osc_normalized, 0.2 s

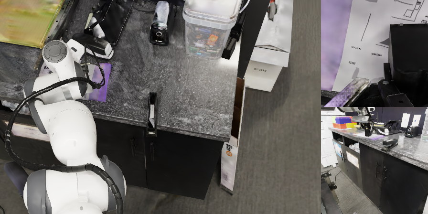R 791 400 40, 37 20 -91, -46 89 0, 39. Camera 87 -118 1139, 51 13 -85, 25 -97 1

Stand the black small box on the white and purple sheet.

[0.000, -0.002, -0.001, 0.000, 0.000, 0.000, 0.86]
